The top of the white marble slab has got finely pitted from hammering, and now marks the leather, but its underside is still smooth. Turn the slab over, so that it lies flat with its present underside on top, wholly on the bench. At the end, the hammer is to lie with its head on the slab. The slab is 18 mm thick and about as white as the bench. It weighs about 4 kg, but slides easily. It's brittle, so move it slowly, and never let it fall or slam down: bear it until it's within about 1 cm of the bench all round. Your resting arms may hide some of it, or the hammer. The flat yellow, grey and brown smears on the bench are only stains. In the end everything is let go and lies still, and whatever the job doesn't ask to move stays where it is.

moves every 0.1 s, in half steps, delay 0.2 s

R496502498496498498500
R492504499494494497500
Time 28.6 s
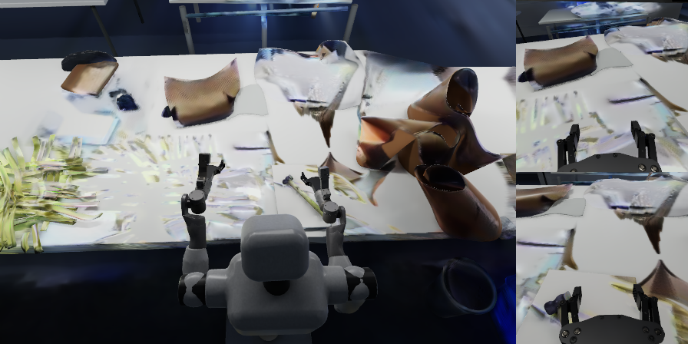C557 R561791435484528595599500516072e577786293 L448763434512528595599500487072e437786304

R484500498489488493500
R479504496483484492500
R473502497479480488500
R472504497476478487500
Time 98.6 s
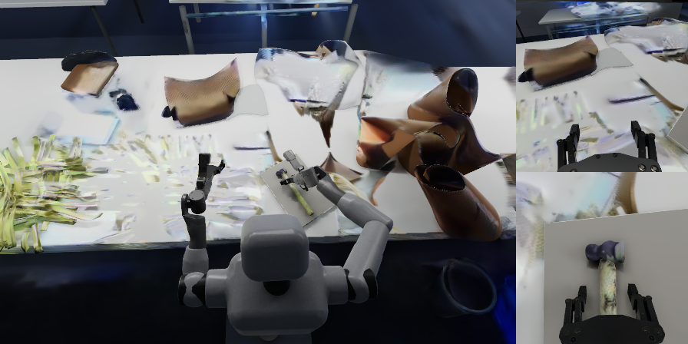C557 R535811439473582550588500548059e605743344 L448763434512528595599500487072e437786304

R508430461526510513500
R511444456528510513500
R509450455528510513500
R508460463521510512500
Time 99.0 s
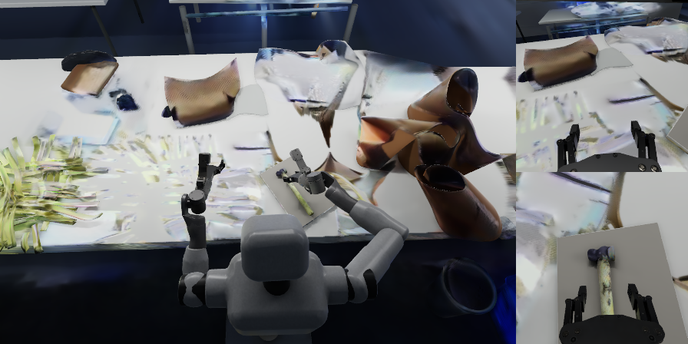C557 R538796433471570566591499541059e615742335 L448763434512528595599500487072e437786304

R507468469515508510500
R504482483509504505500
R501496492e503508490
Re498510496
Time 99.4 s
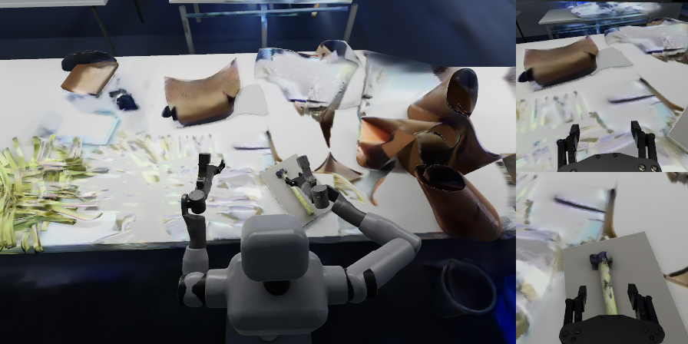C557 R540789427471559575593500536059e621742327 L448763434512528595599500487072e437786304

hold
hold
R496498500
hold
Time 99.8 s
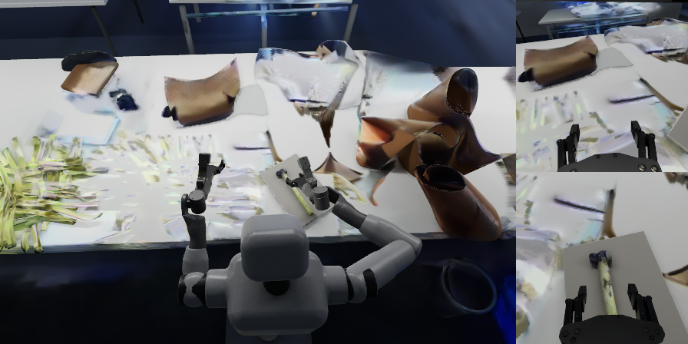C557 R540789427471559575593500536059e621743326 L448763434512528595599500487072e437786304

hold
hold
hold
hold
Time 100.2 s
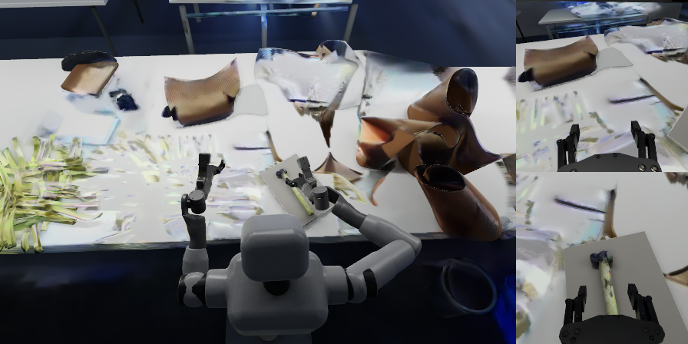C557 R539789427471559575593500536059e621743326 L448763434512528595599500487072e437786304

hold
hold
hold
hold
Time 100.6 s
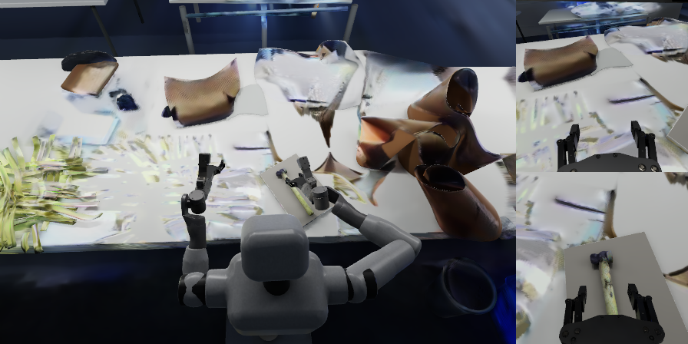C557 R539789427471559575593500536059e621743326 L448763434512528595599500487072e437786304

hold
hold
hold
hold
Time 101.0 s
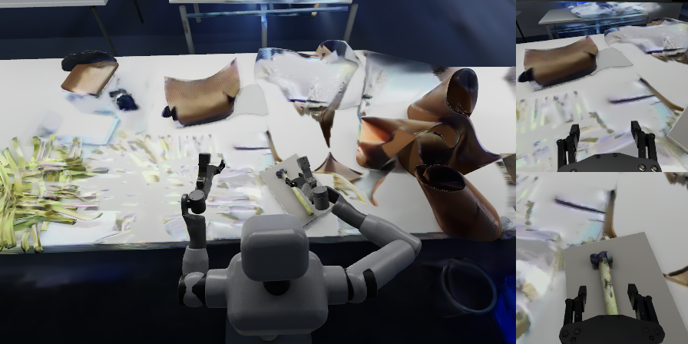C557 R539789427471559575593500536059e621743326 L448763434512528595599500487072e437786304

hold
hold
hold
hold
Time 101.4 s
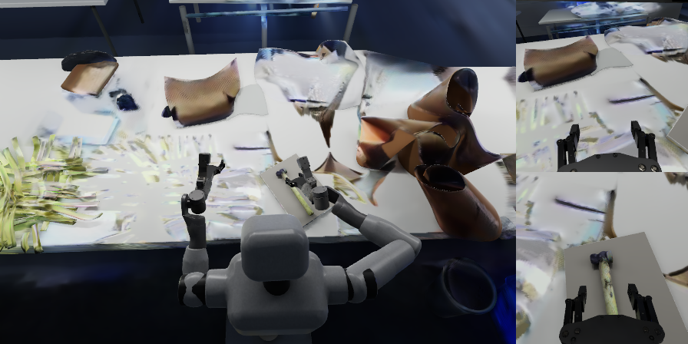C557 R539789427471559575593500536059e621743326 L448763434512528595599500487072e437786304

done
